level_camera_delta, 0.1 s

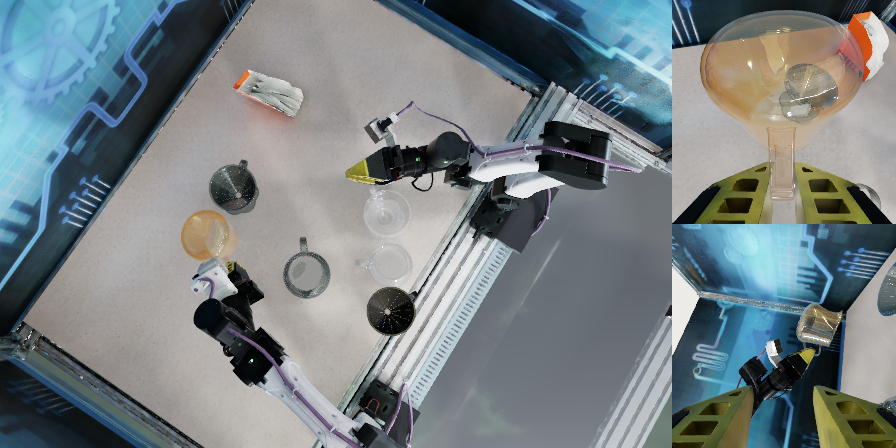R 47 1155 281, -96 -16 -22, -19 98 10, 38. L -203 1197 96, -27 58 77, 85 -23 47, 12. Camera 1394, 1 99 15, 100 -1 0

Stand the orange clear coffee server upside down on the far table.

R500500500500500500501 L478520492501500527488
